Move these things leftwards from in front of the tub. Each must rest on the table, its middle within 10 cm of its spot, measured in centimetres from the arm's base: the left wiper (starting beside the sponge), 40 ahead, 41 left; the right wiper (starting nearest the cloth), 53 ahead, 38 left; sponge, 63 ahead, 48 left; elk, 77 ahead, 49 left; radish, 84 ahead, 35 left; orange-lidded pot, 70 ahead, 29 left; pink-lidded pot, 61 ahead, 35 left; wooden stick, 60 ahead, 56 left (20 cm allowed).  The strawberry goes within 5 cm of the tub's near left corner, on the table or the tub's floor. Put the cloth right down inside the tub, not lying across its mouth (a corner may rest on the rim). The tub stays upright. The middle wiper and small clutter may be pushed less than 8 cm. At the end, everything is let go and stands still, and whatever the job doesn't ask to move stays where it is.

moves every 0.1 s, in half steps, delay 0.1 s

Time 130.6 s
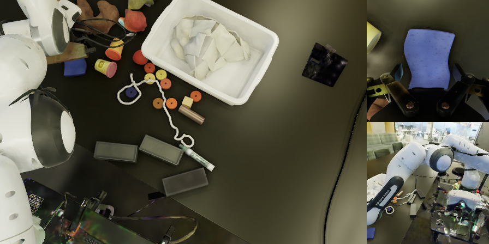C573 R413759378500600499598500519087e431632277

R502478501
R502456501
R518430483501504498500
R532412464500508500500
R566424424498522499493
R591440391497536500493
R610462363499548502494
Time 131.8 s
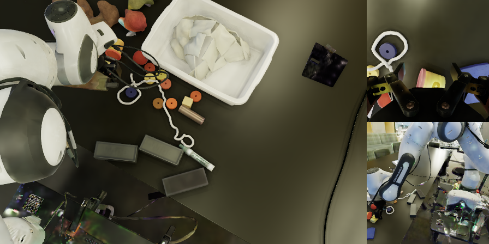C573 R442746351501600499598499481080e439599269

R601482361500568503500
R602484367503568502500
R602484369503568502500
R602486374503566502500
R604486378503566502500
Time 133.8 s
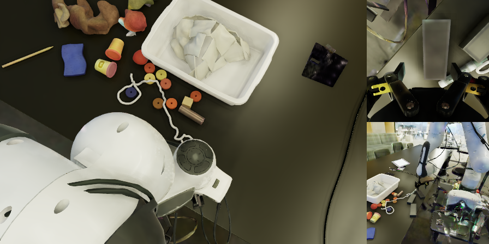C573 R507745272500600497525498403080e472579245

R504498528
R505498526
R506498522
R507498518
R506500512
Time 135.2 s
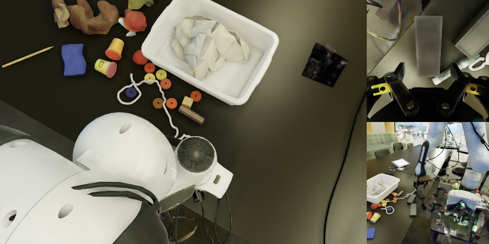C573 R507744275500600500525500403080e472579245

hold
hold
hold
hold
hold
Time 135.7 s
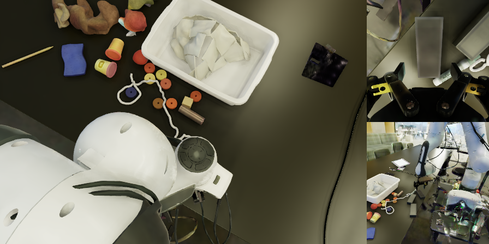C573 R507745275499600500525500403080e473580245

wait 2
R505516504
R508532509
R508546509
R508556506
R509554504
R512550504
R512542504
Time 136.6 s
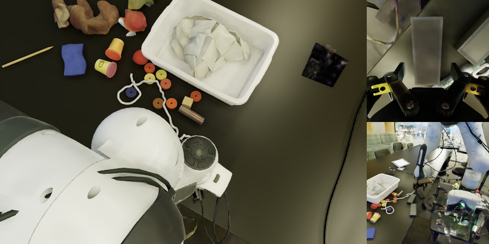C573 R507751276497600499525499403080e476585249

R512534504502500494500
R506522499502500494500
R502512494504500495500
R501504496504500495500
R504500498504498495500
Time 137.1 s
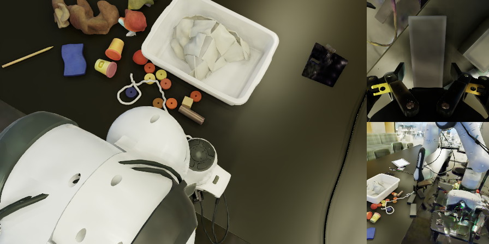C573 R507757276497600498525499403080e479589251

R507498498504498495500
R507498498502498494500
R507498498502500494500
R507498498502500494500
R504498495504500495460
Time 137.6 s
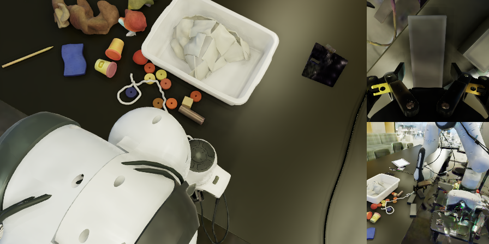C573 R507757276498600499525499403080e479589251

R499500494502500497460
R498500496501500498460
R500500497500500500460
R500498500500500500460
R500498500500500500460
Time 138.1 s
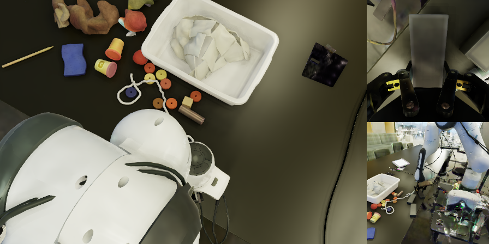C573 R507757275500600500525500403052e480590251

R500498500500500500460
R500498500500500500460
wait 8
R500478500
R500458500
R488424509
R478398516
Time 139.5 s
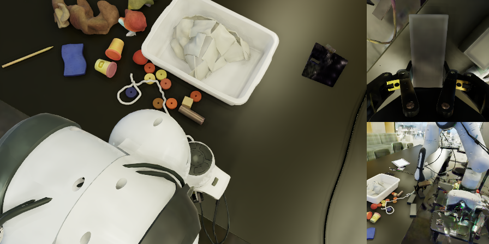C573 R508754276501600501525500403052e476587250

R435404546498508503490
R397420575498518503490
R367448598498526503490
R353470607498530503490
R356486606496534502490
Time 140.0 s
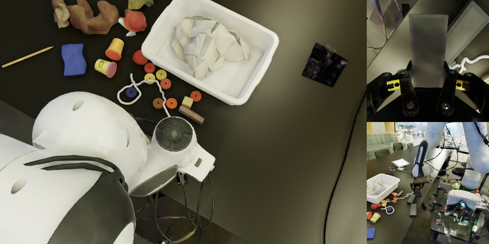C573 R495742288501600502519501402052e462579249

R366494609496536502490
R375498614496538502490
R382502618496540502490
R383508620494540501490
R384514623494540501490
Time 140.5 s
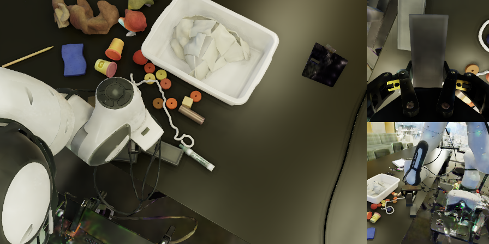C573 R468739309500600502499502400052e442579253

R382516624493538500490
R382518624493536500490
R389520619494534498490
R397522615494532498490
R409532602495526496490
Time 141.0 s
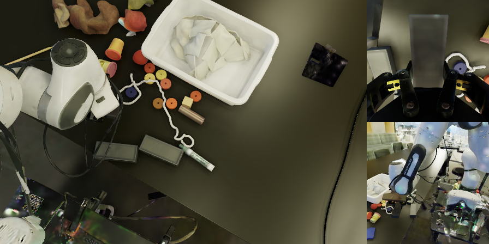C573 R443739330498600502478502402052e427585258

R420538595494522495490
R442558576494516495490
R459574560494510495490e470586545
R480580540494508495490e483582545
R491580526494506498490
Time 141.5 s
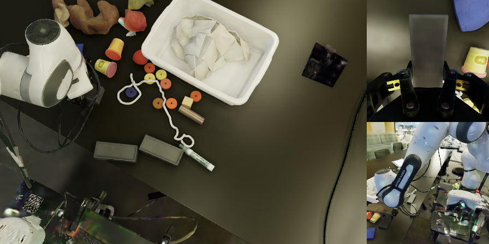C573 R429745343499600502469502405052e419595263

R497568518494504498490
R501554516
R501534516
R498522516
R496514515
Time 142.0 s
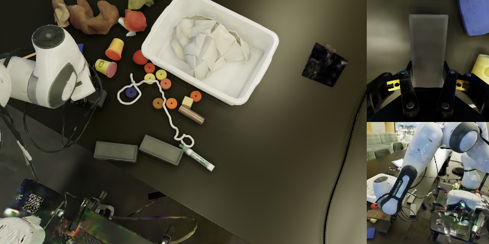C573 R429754344499600500468500405051e418603267

R496510512
R496510509
R497510508
R498510506498502499527
R500506503498500499527
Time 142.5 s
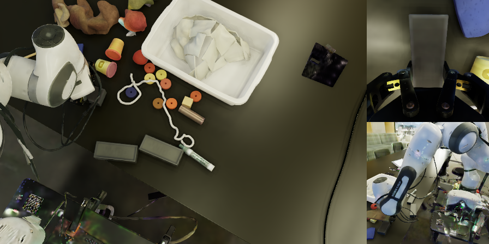C573 R428755345499600501467500406051e418604268

R502504501498500499527
R501500498498500499521
R500498497498500499512
R498498496
R498498496
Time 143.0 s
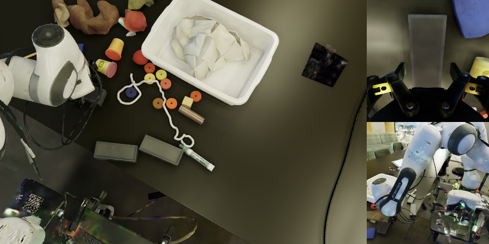C573 R429756346500600500467500406078e418605268

R500498497
hold
hold
hold
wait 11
R500474497
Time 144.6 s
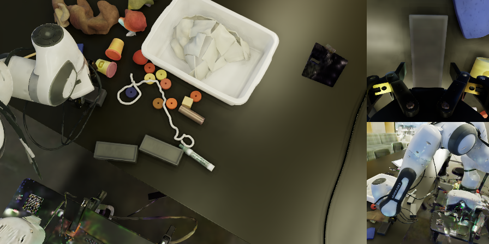C573 R429756346500600500467500406078e418605268

R501452496
R513434467499498502500
R527422435499496502500
R547438385499488502500
R565454349499480502500
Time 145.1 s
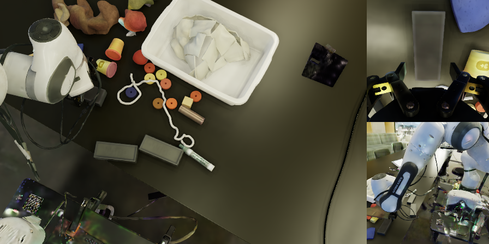C573 R431749344501600499467499406078e419599265

R573470332502476501500
R574480330503474502500
R563484345506474505500
R556484361506476505500
R546482384509482504500
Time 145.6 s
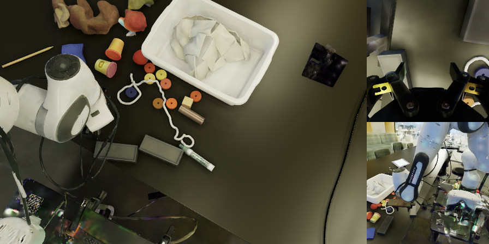C573 R444747316501600496480496402078e426587259

R539482404508486503500
R529482426509490502500
R524484443509492502500
R516486467509496502500
R509486484509496502500
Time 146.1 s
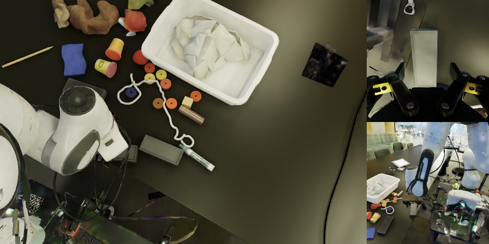C573 R451746299500600496486496401078e434581255

R507486498508498499500
R503488502508498499500
R503490502508498499500
R503490502508498499500
R503492500506498499500
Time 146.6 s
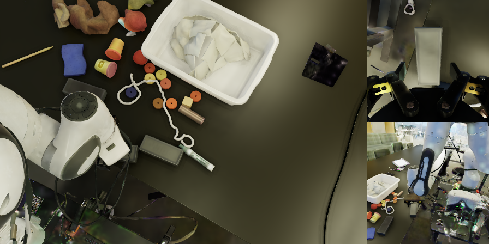C573 R451746298499600498486498401078e436580255

R504492501
R504494501
R502498501
hold
hold
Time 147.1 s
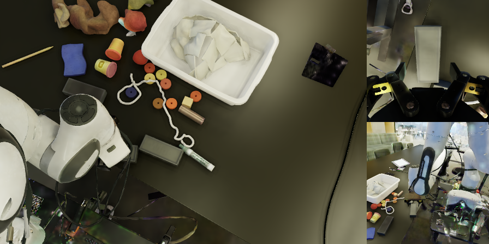C573 R452744298500600500487500401078e437579254

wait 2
R500518507
R500534513
R502550514
R505562514
R506566512
R506566512
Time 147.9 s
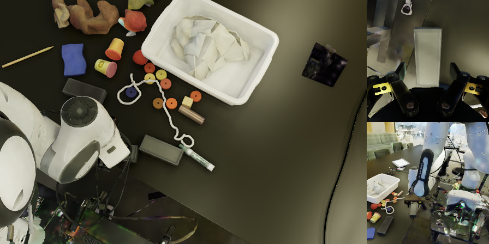C573 R451748298499600500487500401078e439582256

R504558511
R503550512
R502538507
R500528500
R500522500
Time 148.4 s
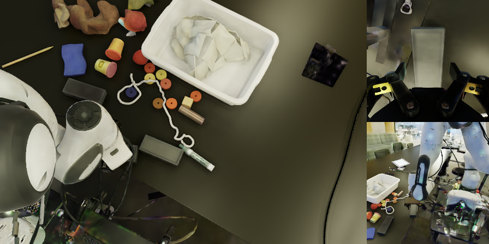C573 R452754298500600500487500401078e441587261

R500518503
R502516504
R502516504
R502516504
R502516504
R502514504500500500460
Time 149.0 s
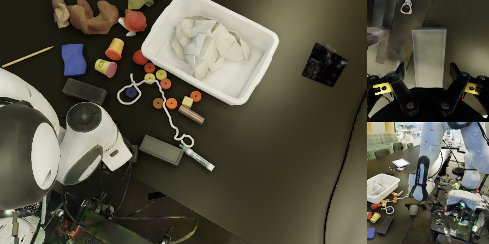C573 R452755297500600500487500401078e441588262

R502512504500500500460
R502508504500500500460
R500504503500500500460
R499500502500500500460
R499498502500500500460
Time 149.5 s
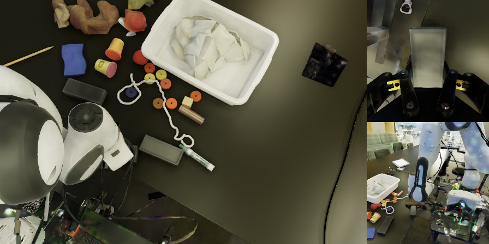C573 R452757298500600500487500401051e442590263

R499498502500500500460
R500498500500500500460
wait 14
R500480497
R498462499
R488432506
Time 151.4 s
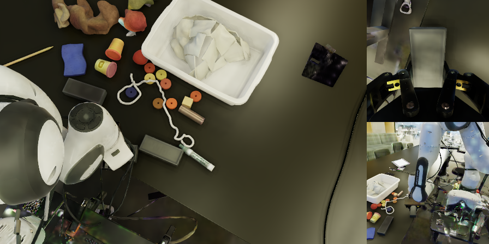C573 R452757298500600500487500401051e441589262

R473408512
R430416535499510502490
R394434553499520502490
R366458566499528502490
R356480579497534500490
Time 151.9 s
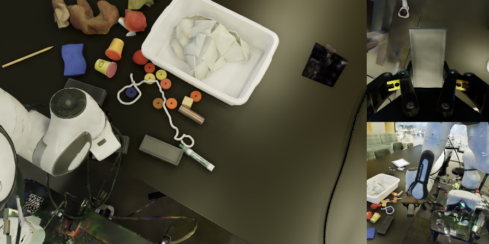C573 R444746304500600501483501401051e431582256

R360494587497538500490
R370502592496540499490
R385512591497538498490
R394518590495534496490
R407524582496528495490
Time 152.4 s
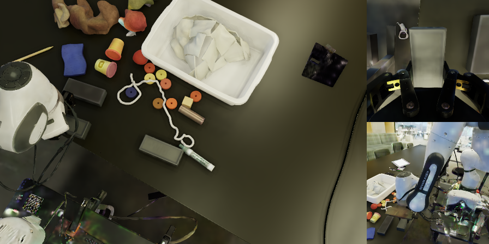C573 R416742318498600501462500408051e414584252

R415526578496524495490
R436542564496516495490
R451556554496508495490
R476566537496504495490
R489570527496502495490
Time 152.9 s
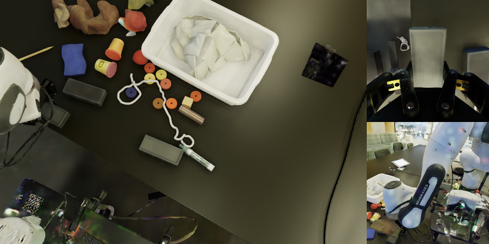C573 R401746328498600501452500412051e405592254

R494562518496502495490
R493550515
R493534515
R493520515
R495512514
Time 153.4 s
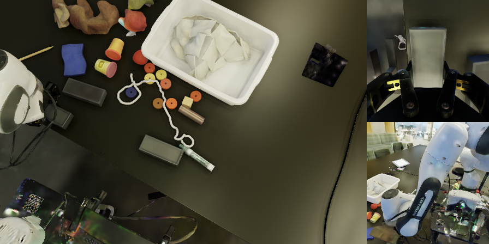C573 R401755329500600500453500412051e402600257

R493508512
R494506511
R497508508
R499506504499502502527
R502504501499502502527
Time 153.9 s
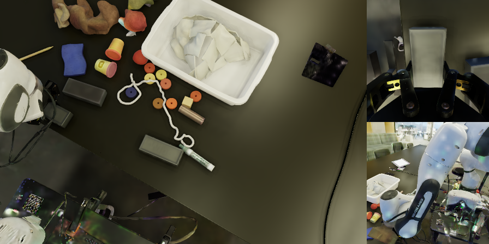C573 R400755331500600500451500413051e402601258

R500500500500500500527
R500498500500500500521
R500498497498498499513
R500498497
R501498496
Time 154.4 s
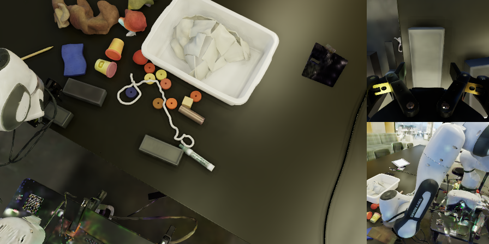C573 R400756331500600500451500413078e403602259

R501498496
R500498497
hold
hold
hold
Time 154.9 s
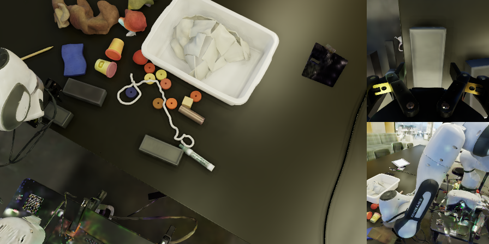C573 R400756331500600499451499413078e403602259

hold
hold
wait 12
R501482498
R501464498
R500434497
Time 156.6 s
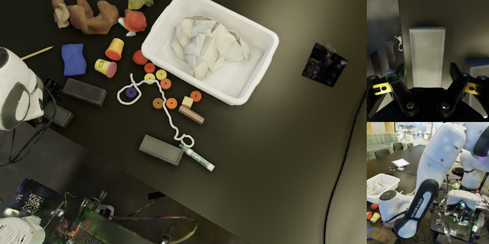C573 R400755331500600499451500413078e402601258

R499412494
R499398489
R499394484
R502402481
R503414480
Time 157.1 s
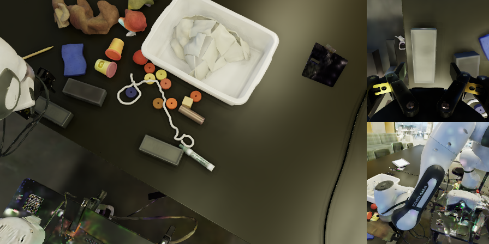C573 R400741334501600500452500413078e403593253

R503432480
R502446481
R502466484
R501480486
R503492487
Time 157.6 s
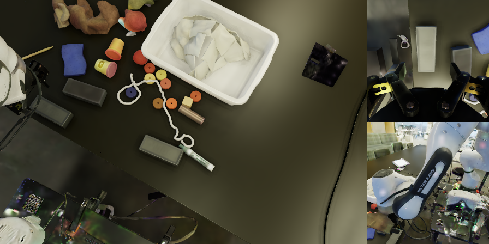C573 R400730332500600499451499413078e405585248

R503496490
R502496491
R500496493
R499494494
R500494497
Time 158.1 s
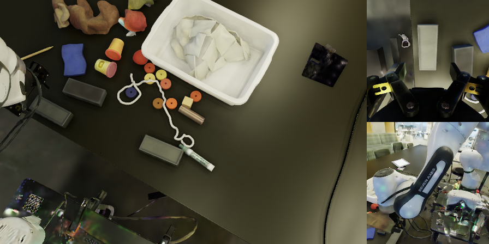C573 R400729331500600499451499413078e406584247

hold
hold
hold
R500502503
R502504504
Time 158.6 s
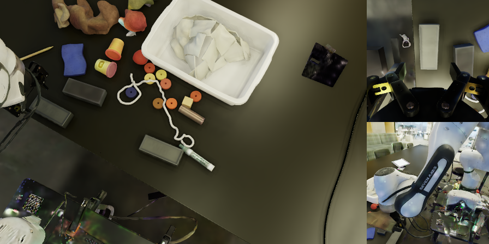C573 R400729331500600499451499413078e406583246

R502504504
R501502506
R501502506
R500502503
R500504503
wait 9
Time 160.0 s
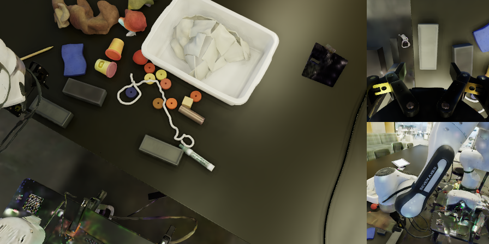C573 R400729331500600499451500413078e406583246

hold
hold
hold
hold
hold
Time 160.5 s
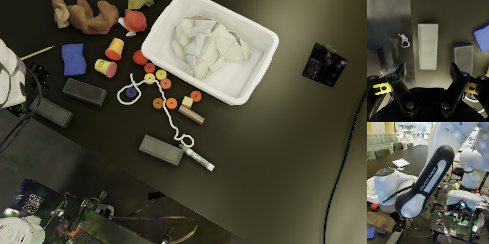C573 R400729331500600499451500413078e406583246

hold
hold
hold
hold
hold
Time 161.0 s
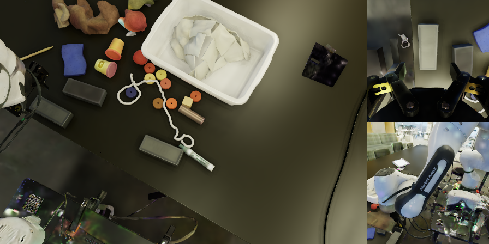C573 R400729331500600500451500413078e406583246

hold
hold
hold
hold
hold
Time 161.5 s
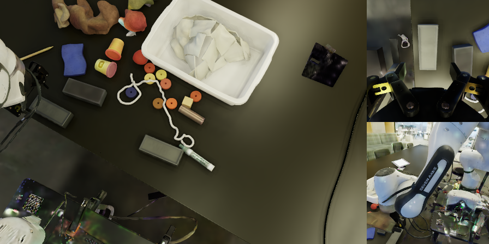C573 R400729331500600500451500413078e406583246

done
